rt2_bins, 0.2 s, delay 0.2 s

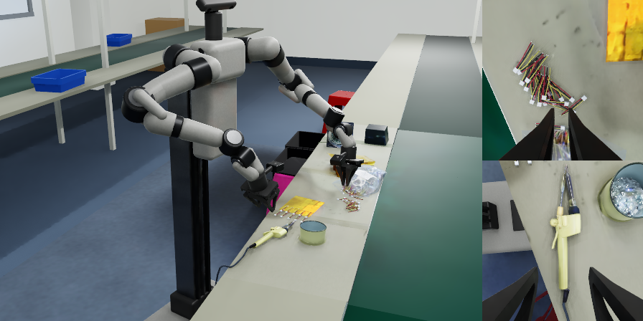R 367 -188 124, 3 41 -91, 100 -9 -1, 49. L 449 227 79, 7 -21 -98, -100 0 -7, 13. Base. Camera 1157 -1453 818, -54 77 -34, 82 57 0

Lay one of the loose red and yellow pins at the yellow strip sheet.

0 128 128 128 128 128 128 114 141 122 120 141 128 103 214 128 128 128
